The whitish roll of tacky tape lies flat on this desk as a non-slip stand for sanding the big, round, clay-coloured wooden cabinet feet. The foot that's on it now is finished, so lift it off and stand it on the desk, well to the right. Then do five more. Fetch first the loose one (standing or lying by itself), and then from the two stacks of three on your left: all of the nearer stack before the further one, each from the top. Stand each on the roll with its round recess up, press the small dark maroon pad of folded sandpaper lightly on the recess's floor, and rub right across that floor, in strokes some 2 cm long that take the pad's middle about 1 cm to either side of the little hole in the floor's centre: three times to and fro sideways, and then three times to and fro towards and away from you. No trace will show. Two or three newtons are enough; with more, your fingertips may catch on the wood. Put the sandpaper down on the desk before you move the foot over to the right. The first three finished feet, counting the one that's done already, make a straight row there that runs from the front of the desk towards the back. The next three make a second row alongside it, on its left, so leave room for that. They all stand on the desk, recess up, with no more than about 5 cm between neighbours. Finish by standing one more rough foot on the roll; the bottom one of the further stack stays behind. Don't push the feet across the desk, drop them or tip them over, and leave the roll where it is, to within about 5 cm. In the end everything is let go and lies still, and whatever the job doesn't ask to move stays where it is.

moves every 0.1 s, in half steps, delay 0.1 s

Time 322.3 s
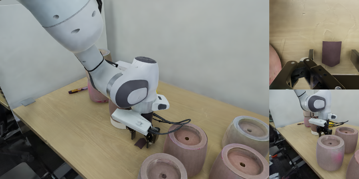C532 R505639372496600495419500559068e442493320

R500504500500500500484
R500508500500500500476
R500510500500500500490
R502510500500500500488
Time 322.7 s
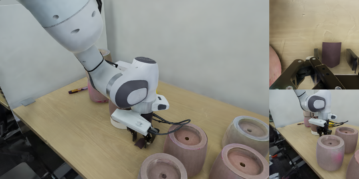C532 R504639371496600495419500559048e442493320

R502508502500500500495
R504508503500500500492
R504510503
R504510503500500500490
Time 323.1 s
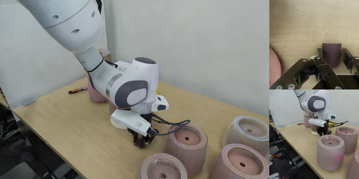C532 R504640371496600495419500559038e442493320

R504506503500500500494
R504506503500500500464
R502510500500500500469
R502510500500500500469
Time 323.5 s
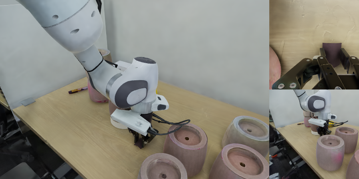C532 R504639371496600495419500559031e441493320

R502512502500500500469
R502512502
R502514500
R502514500
R502514500
R500500500
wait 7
R500482500
R500464500
R500436500
R498412498502500498490
R497394495
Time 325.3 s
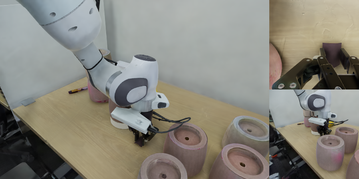C532 R504638372496600496419500559031e441493319

R498386491502500498490
R496388487
R495392483500500498490
R495396485
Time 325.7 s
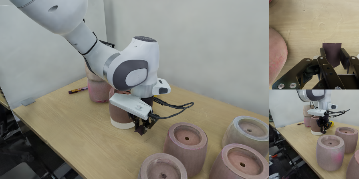C532 R504621374497600499419498559031e433487311

R496400487499500496490
R495402497
R493404507497500495490
R487410522495502495490
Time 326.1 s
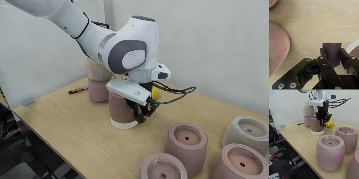C532 R503608374497600502419496558031e427484303

R487414536495502493490
R484428552495504493490
R480440561495504493490
R478454567493506495490
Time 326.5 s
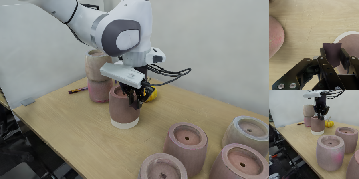C532 R499597381499600505418496557031e423483300

R478462571493506495490
R479470573493506495490
R482476578493506495490
R486486581493506495490
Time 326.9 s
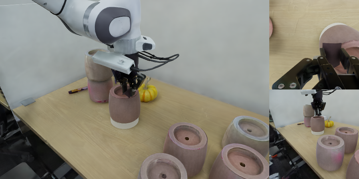C532 R492591392500600507418496557031e421483301

R487494585493506495490
R492514582493506495490
R495528575493506495490
R508530555493506493490
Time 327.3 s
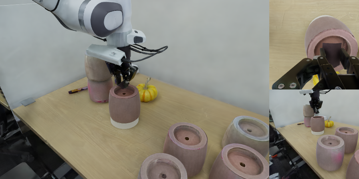C532 R487589402501600509418496557031e422484304

R519538536493506493490
R526542522493506493490
R530540514493506493490
R528532512493506493490
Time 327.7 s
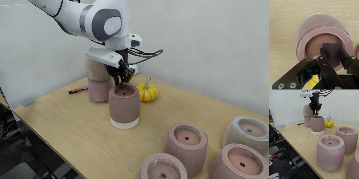C532 R484595408500600508418496557031e424485309

R527528509495506493490
R525526507495506493490
R523526507495506493490
R522526504495506493490
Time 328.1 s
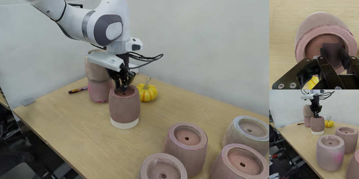C532 R485598409500600508418496557031e425486311

R522522504495506493490
R522522504495506493490
R520524504495506493490
R520520502495506493490
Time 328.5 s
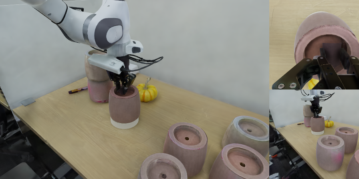C532 R485600409500600508418496557031e426486312

R520518502495506493490
R520512504495506493490
R520510504495506493490
R520508504495506493490
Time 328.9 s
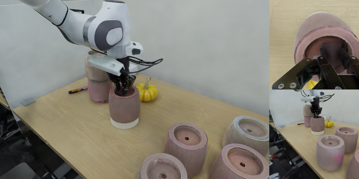C532 R485602409500600508418496557031e426486312

R520508504495504493490
R518508504495504495490
R513506505497502495490
R511502506
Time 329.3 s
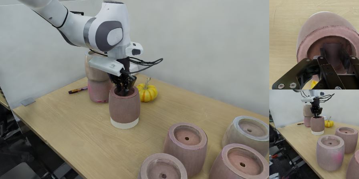C532 R486603408503600506419499559031e427486313

R507498507
R503496505
hold
hold
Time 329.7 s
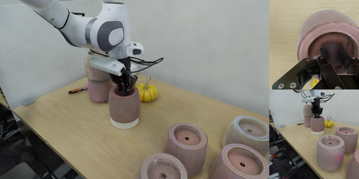C532 R488603409504600506419500559031e427487314

hold
R499500496
R499500496
R499500496
R499500496
R499500496
R499500496
R499500496
R499500496
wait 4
R498502500
R498506500
R500508500
R500512500
R500514500
R496516501
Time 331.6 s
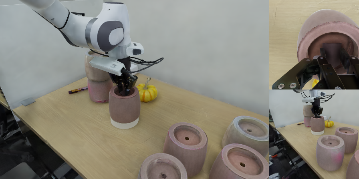C532 R487603409504600506419500559031e427487314

R491518504
R482516509
R473516511
R471518513
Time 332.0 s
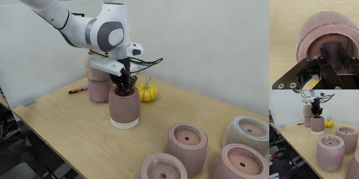C532 R487604409504600505419500559031e428487314

R469516512
R478516506
R488516500
R504516489
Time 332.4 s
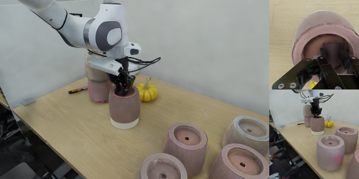C532 R485604410504600505419501559031e427487314

R516518479
R531518469
R543518460
R543518458
R541516459
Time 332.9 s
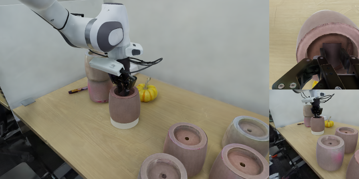C532 R487604409504600505420501560031e428487314

R524516470
R508514481
R489514496
R477514504
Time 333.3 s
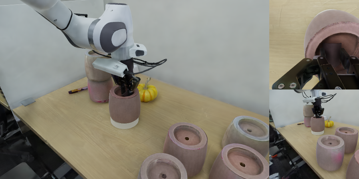C532 R490604407505600505420501560031e428487314

R465514513
R451516523
R448518526
R448516526
R462516517
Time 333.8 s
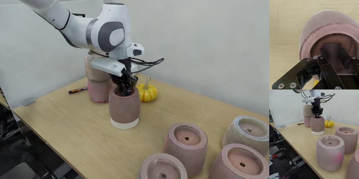C532 R488604409505600505419501559031e428487314

R476514507
R495512495
R509512484
R522512474
R534512464
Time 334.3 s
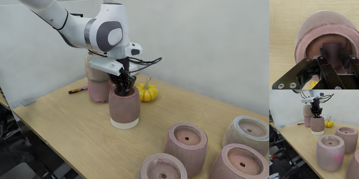C532 R486604409505600505419501559031e427487314

R538512461
R536510460
R520510471
R504510482
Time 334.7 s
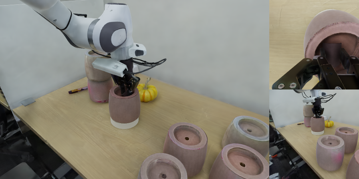C532 R490604407505600504420501560031e428487314

R487508495
R475508505
R463508513
R453508523
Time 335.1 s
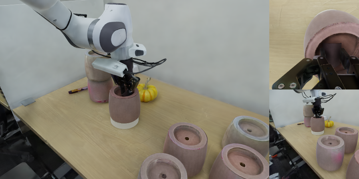C532 R490604407505600504420501560031e428487314

R448508524
R450508525
R464506515
R479506504
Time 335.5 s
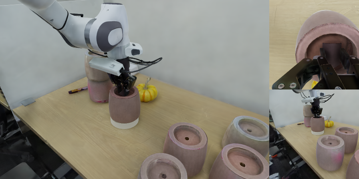C532 R486604410505600505419501559031e427487314

R500506492
R514506480
R528510471
R540514461
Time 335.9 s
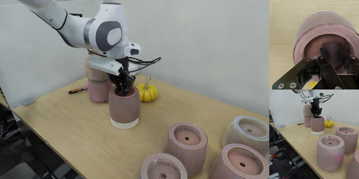C532 R486604410505600505419501559031e427487314

R540514461
R536514464
R517512475
R503512486
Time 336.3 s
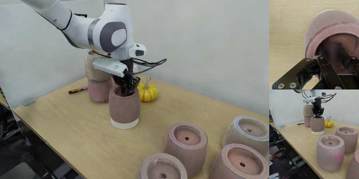C532 R490604407505600504420501560031e428487314

R489512496
R475512505
R462512515
R453512523
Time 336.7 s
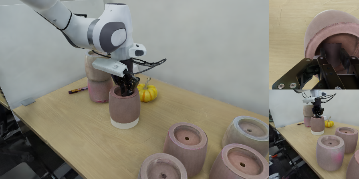C532 R490604407505600504420501560031e428487314

R448512526
R450510527
R464510517
R480508508
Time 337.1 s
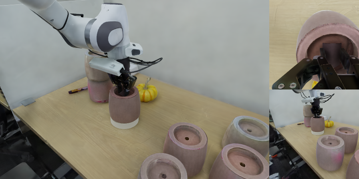C532 R486604409505600505419501559031e427487314

R492508498
R499508496
R505508493
R510508490
R511508488
R515508487
R520508484
R520508484
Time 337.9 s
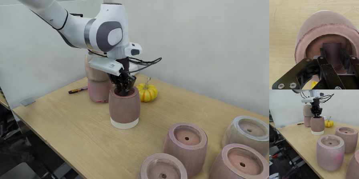C532 R486604409505600505419501559031e427487314

R517508485
R513508486
R510508490
R508508491
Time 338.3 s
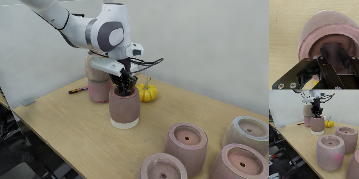C532 R488604408505600505420501560031e428487314

R500500500500500500490
R500500500
hold
R495500503
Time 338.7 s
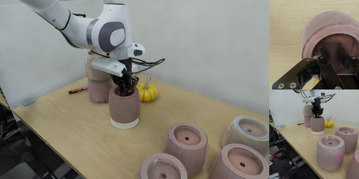C532 R489604408505600504420501560031e428487314

R495500503
R495500503
R495500503
R495500503
R493500503
R493500503
R493500503
R493500503
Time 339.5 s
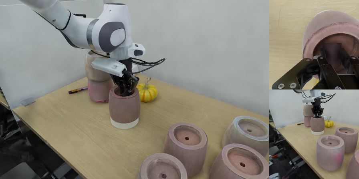C532 R489604408505600504420501560031e428487314

R495500503
R495500503
R495500503
R495500503
R495500503
R495500503
R496500501
hold
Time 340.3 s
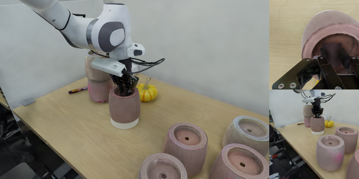C532 R489604408505600504420501559031e428487314

R499500506
R502500511
R506500520
R508500530
R511500535
R515502538
R511502527
R507502514
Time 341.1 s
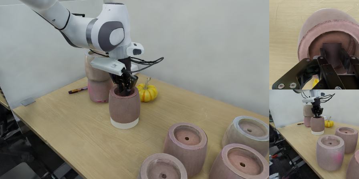C532 R488604410505600505419501559031e428487315

R496502497
R487502483
R478502469
R468502457
R465502452
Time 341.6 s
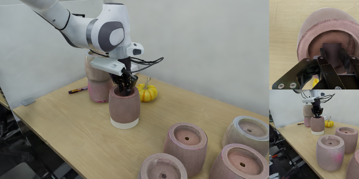C532 R488604410505600505419501559031e428487315

R465502450
R476502465
R489502482
R507500504
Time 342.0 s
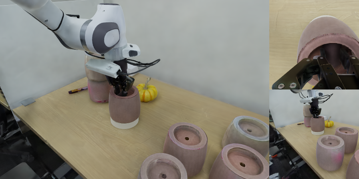C532 R485604406505600505419501559031e425486311

R520500522
R530500534
R539500549
R541502551
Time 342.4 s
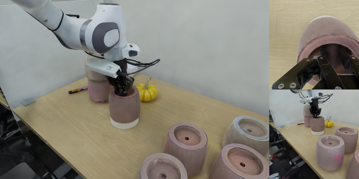C532 R484604406505600505419501559031e425486311

R540504547
R529506530
R520506514
R505504495
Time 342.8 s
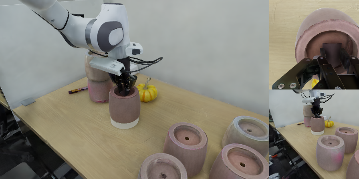C532 R487604410505600505419501559031e428487315

R494502480
R484502466
R475500452
R471500449
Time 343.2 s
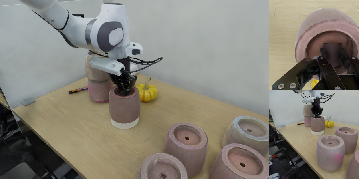C532 R487604410505600505419501559031e427487315

R469500449
R480500466
R491500482
R509498504
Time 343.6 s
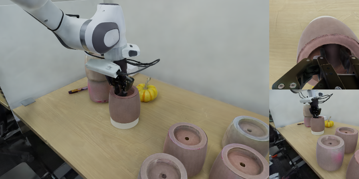C532 R484604406505600505419501559031e425486311

R520498520
R530498534
R539498549
R543500551
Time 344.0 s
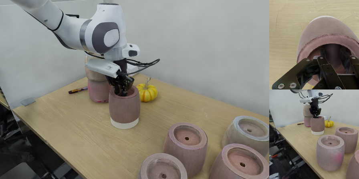C532 R485603406505600505419501559031e426486312

R542506547
R529508528
R518506512
R505504493
